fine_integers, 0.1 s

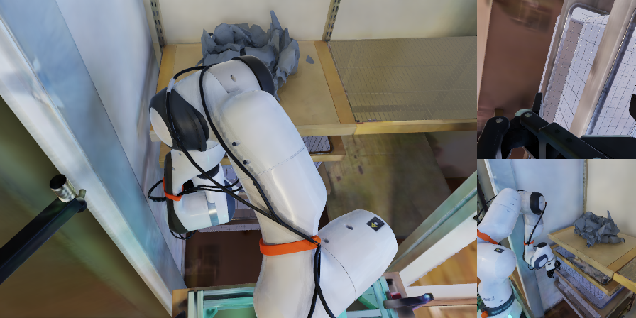R 434 190 -301, 28 1 -96, 94 20 27, 88. Camera -155 154 704, 60 -6 -80, -10 -100 0
43399,18952,-30103,18388,22617,2697,8820

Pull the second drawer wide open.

44529,19261,-34104,20248,20223,3715,8802
